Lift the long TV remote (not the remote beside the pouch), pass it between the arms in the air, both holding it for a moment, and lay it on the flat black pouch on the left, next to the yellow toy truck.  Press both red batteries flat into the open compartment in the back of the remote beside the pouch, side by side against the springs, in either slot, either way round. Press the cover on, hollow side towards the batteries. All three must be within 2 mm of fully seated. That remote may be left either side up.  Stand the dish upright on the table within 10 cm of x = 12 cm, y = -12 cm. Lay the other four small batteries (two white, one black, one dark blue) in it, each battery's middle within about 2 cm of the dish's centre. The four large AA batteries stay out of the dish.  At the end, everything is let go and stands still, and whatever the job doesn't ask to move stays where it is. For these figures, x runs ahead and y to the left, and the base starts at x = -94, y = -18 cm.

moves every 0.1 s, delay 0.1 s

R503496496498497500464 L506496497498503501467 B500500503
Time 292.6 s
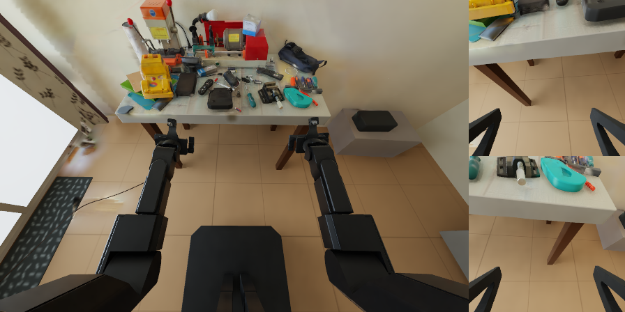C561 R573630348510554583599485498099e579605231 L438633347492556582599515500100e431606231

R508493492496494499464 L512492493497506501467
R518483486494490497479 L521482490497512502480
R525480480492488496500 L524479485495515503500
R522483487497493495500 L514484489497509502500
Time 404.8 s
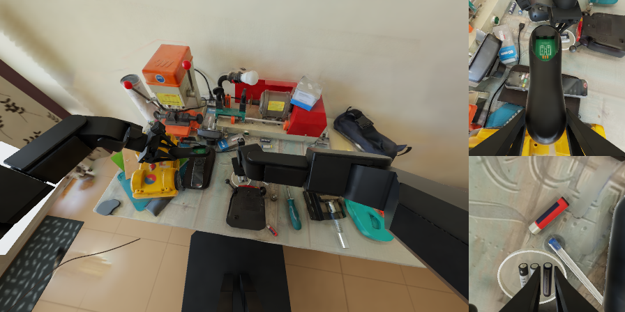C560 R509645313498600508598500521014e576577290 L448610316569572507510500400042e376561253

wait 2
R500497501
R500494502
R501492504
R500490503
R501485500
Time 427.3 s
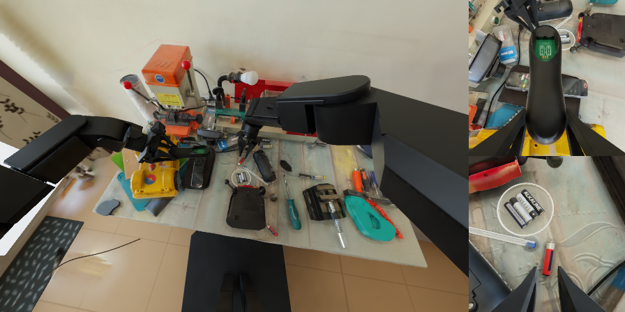C560 R507641329475582448410500544022e549547311 L448610316569572507510500400042e376561253

hold
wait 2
R499505499
R499509497
R500511495
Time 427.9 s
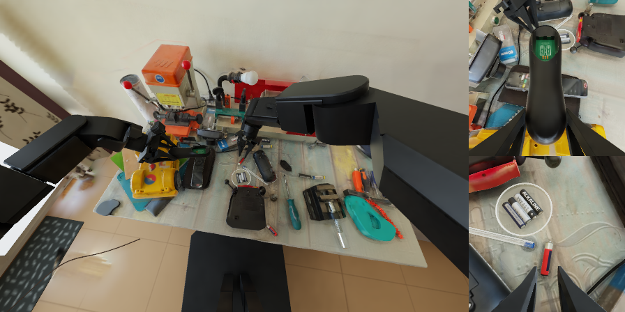C560 R507641329475582448410500544022e548547311 L448610316569572507510500400042e376561253

R501510496
R502509499
R502507500
R502509499
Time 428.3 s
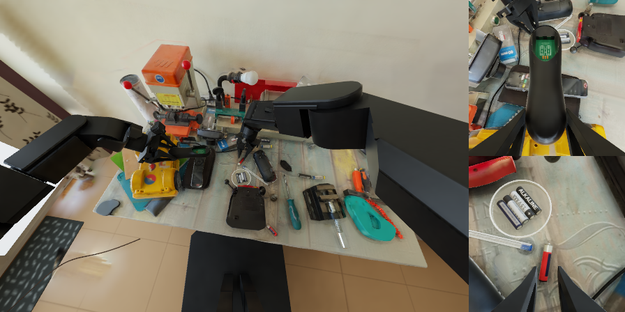C560 R506644329474582448410500545022e547549310 L448610316569572507510500400042e376561253

R503510499
R503510499
R503506498
R503504499
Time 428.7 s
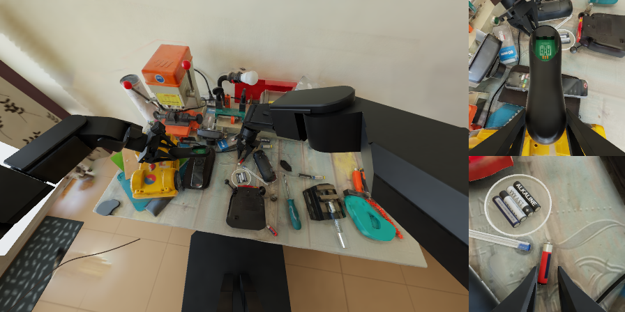C560 R506646329474581448410499545022e545551309 L448610316569572507510500400042e376561253

R502502499
R502502499
R502502498
R502502498e503504499
R502502498
R498501497
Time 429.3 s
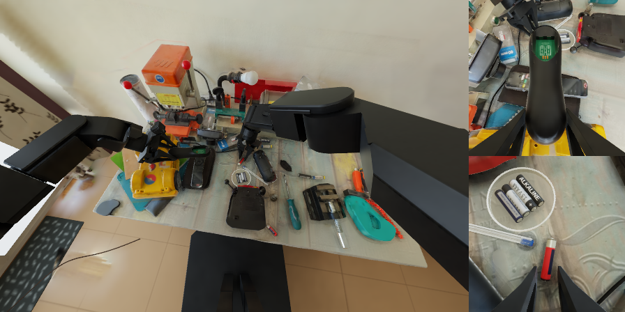C560 R507647329476583449410501543022e545551309 L448610316569572507510500400042e376561253

R502501499
R502501500
hold
hold
hold
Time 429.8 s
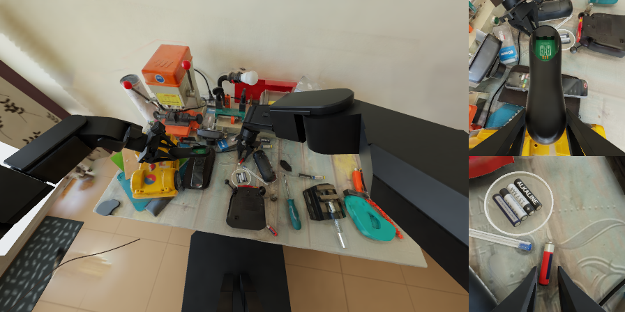C560 R506647328475582448410500544022e545552309 L448610316569572507510500400042e376561253

hold
hold
R501500500500500500495 L500500500500501500505
R501500500500500500495
R500500500500500500490
